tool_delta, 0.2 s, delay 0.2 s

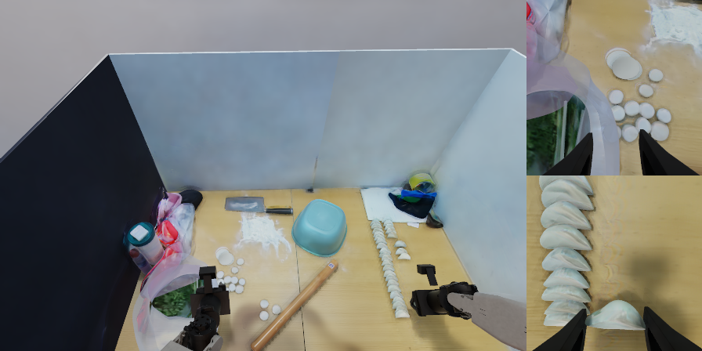R 491 876 268, -1 97 26, 100 0 3, 45. L -151 801 292, -7 64 76, 100 0 9, 36. Base. Camera 927, 0 73 68, 100 0 0

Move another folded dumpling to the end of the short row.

R551520514499501501499 L500500500500500500501 B500500500
